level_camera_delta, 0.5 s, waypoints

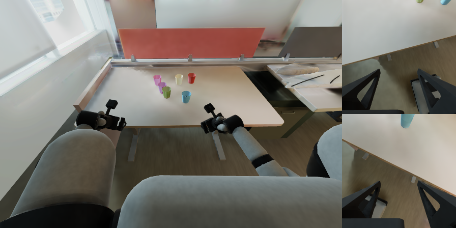R 222 594 502, -18 76 63, 89 -15 44, 89. L -300 543 465, 13 79 59, 97 2 -24, 89. Base. Camera 706, 0 72 70, 100 1 0

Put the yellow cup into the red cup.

R393472480482446505500 L472480477496503498500 B500500500
